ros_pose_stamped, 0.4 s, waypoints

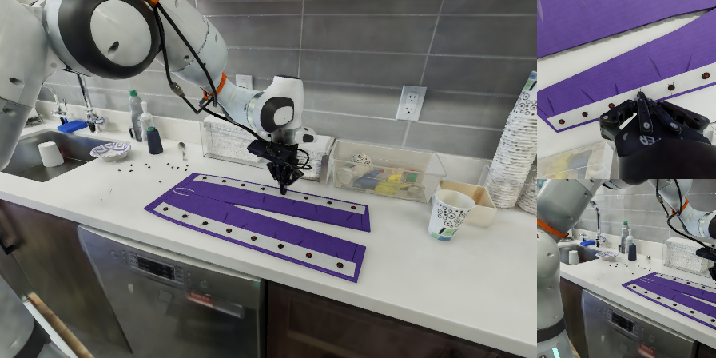R 687 -102 25, 0 0 -100, 15 99 0, 1. Camera 28 -467 481, 74 47 -49, 55 -84 1
pose: {position: {x: 0.6867, y: -0.1018, z: 0.0249}, orientation: {x: 0.073, y: 0.997, z: -0.001, w: 0.002}}
gripper: {position: 0.0009}

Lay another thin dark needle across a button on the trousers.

pose: {position: {x: 0.6857, y: -0.1018, z: 0.0268}, orientation: {x: 0.073, y: 0.997, z: -0.001, w: 0.003}}
gripper: {position: 0.0159}
